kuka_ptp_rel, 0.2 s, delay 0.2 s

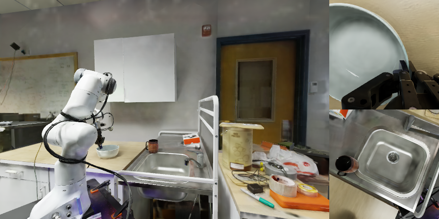R joints 22 25 41 -119 -38 128 67, 309 476 63, 16 -14 -98, -32 93 -19, 6. Camera -138 -680 428, 74 67 -4, 67 -74 -1

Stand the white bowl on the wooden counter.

PTP_REL {A1 0.01, A2 0.12, A3 -0.08, A4 0.16, A5 -0.06, A6 -0.25, A7 -0.02}
GRIP(0.2)
